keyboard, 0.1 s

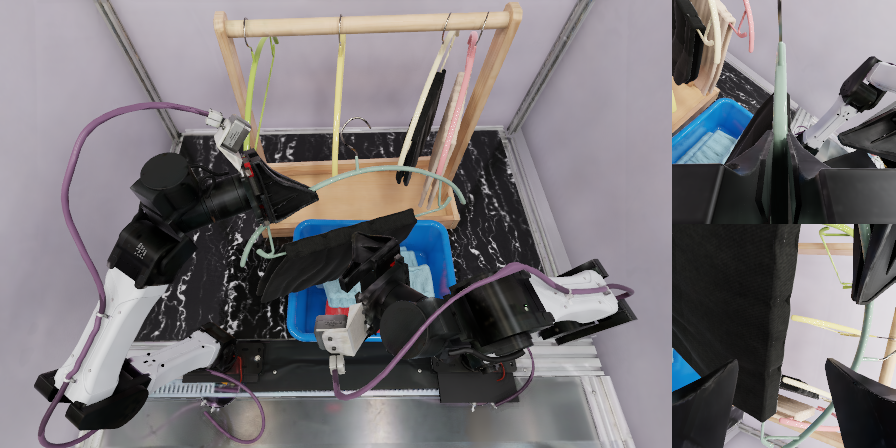R 33 522 238, -67 40 62, -18 -90 39, 71. L -48 475 332, 91 0 40, 35 -51 -79, 11. Camera 957, -1 87 50, 100 1 0

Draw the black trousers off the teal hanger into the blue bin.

R> x1 L> x11
